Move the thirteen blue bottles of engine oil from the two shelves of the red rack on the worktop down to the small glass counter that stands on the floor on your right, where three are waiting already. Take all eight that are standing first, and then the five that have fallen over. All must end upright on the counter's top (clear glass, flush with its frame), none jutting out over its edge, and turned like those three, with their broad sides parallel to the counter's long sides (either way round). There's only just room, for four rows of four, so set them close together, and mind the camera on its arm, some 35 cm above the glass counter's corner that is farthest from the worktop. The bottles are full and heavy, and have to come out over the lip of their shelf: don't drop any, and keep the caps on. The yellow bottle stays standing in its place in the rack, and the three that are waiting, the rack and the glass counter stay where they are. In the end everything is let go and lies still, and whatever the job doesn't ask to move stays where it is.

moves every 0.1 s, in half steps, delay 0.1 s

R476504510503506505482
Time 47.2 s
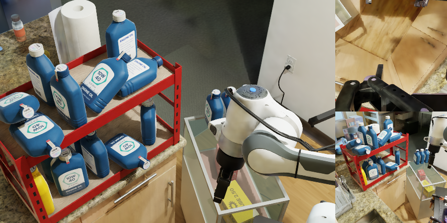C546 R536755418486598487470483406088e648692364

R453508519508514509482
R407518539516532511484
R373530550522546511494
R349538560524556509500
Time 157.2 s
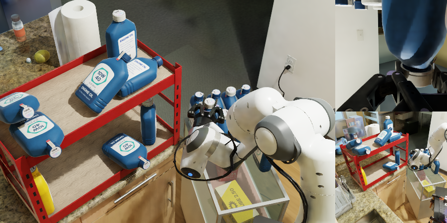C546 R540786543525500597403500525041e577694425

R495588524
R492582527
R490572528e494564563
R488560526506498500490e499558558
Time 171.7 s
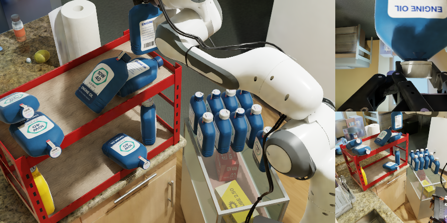C546 R482672539461551576411500454041e580682405

R613484358509538505490
R612504354509538505490
R611520358510538503490e592482352
R609546378510542503490e580492371
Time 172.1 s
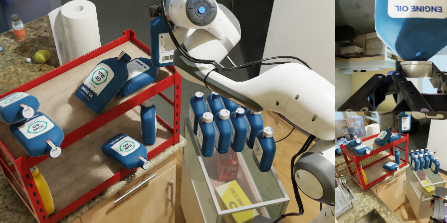C546 R501674522480552583403500477041e591676385

R602564397510544503490
R591584427512546503490
R579594450512546501490
R564600473512546501490
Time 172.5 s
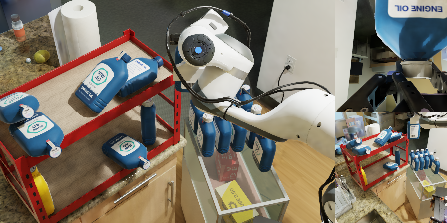C546 R521690508505552585400501505041e599675369

R555602489512546501490
R548600502512546501490
R543596509513544500490
R537596515513542500490
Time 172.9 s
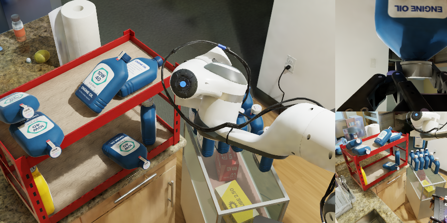C546 R536714505531552580406502535041e598675366

R533600522511542499490
R529602527510540501490
R528606533508540500490
R524608538508538500490
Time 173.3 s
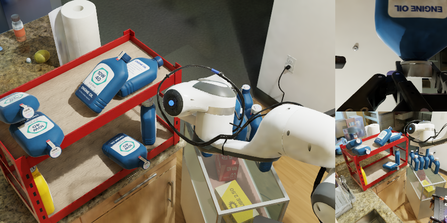C546 R549736504553550569420502560041e593675373

R523610542506538500490
R522614546506536500490
R521618550506536500490
R519618556506534500490
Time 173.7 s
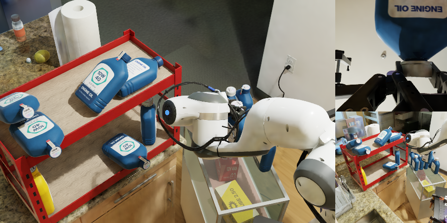C546 R561757504569548554437502578041e588676387

R519622562504534501490
R519624568504532501490
R521628571503532503490
R520626573502532501490
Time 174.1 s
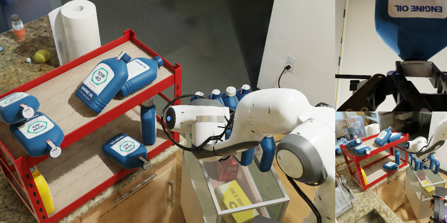C546 R572779507579547539456501590041e583681404

R519622570502530501490
R509606567502526501490e456580612
R502592563502522501490e460576594
R488564555502516501490
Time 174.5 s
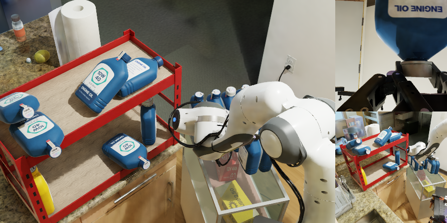C546 R582799511585547524472501596041e579690421

R476546545501510502490
R462520537
R458502529
R457492527
